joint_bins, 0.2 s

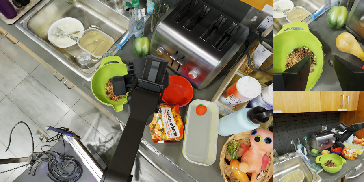R joints 20 95 72 -29 -23 -19, 382 211 157, 40 56 -73, 75 -65 -9, 36. Camera 173 35 742, 26 23 -94, 61 -79 -2

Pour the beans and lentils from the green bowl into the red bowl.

128 128 128 128 128 128 106
